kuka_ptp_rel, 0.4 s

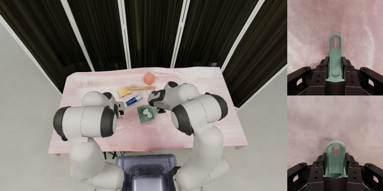R joints 20 20 -4 -136 31 154 22, 477 -97 41, -4 20 -98, -98 -20 0, 28. L joints -13 10 9 -154 -11 165 45, 414 237 46, 3 -2 -100, -99 -13 -3, 19. Camera -99 28 1200, 52 0 -85, -1 -100 0

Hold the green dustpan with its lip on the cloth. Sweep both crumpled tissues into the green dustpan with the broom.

R: PTP_REL {A1 -0.02, A2 0.02, A3 0.01, A4 0.01, A5 0.05, A6 0.00, A7 -0.03}
R: GRIP(17.7)
L: PTP_REL {A1 0.08, A2 0.23, A3 -0.12, A4 -0.14, A5 -0.24, A6 0.55, A7 0.20}
L: GRIP(9.1)
